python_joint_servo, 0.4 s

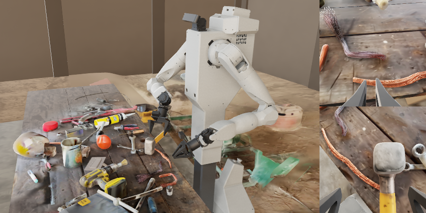R joints -37 -26 76 114 -79 -46 -48, 419 154 111, 41 47 -78, 73 -68 -3, 84. L joints -38 12 16 -120 11 22 16, 389 345 52, 87 -12 -47, -13 -99 0, 12. Camera 978 1692 871, -33 -88 -34, -94 35 0
right.servo_j([-0.652, -0.462, 1.333, 1.985, -1.376, -0.802, -0.836])
right.gripper.move(0.084)
left.servo_j([-0.666, 0.207, 0.278, -2.095, 0.198, 0.385, 0.277])
left.gripper.move(0.012)

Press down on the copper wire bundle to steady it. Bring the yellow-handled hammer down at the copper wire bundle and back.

right.servo_j([-0.734, -0.441, 1.401, 1.860, -1.327, -0.722, -0.731])
left.servo_j([-0.601, 0.212, 0.206, -2.024, 0.162, 0.362, 0.267])
left.gripper.move(0.011)
